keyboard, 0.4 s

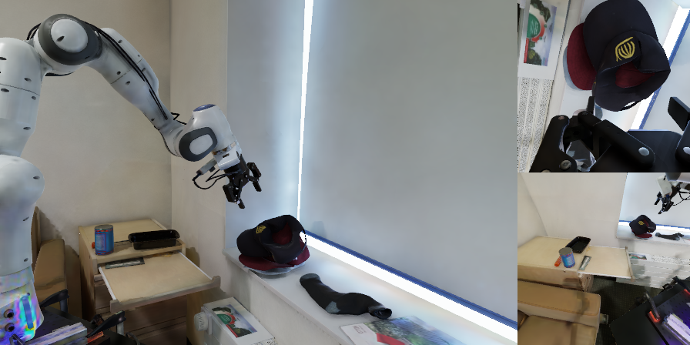R -19 229 1139, 41 86 32, 57 -51 64, 86. Camera 531, 0 12 99, 100 -3 0

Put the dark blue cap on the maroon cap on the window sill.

esc
